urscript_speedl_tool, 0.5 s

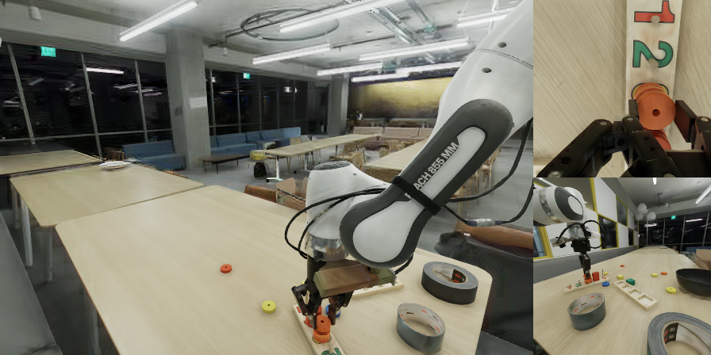R 114 441 465, 0 100 0, -96 0 -26, 36. Camera 500, 0 25 97, 100 2 0

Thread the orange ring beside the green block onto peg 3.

speedl(in_tool([-0.001, 0.001, 0.011, 0.00, 0.00, 0.00]), a=5)
rq_move(254)
